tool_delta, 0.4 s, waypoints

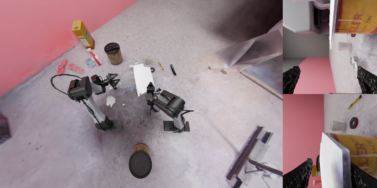R 75 690 295, 6 19 98, 12 97 -20, 55. L -242 681 370, 88 6 48, -4 100 -5, 93. Camera 907, -2 96 29, 100 2 0

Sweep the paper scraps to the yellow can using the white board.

R504474495501500502445 L500500500500500500501
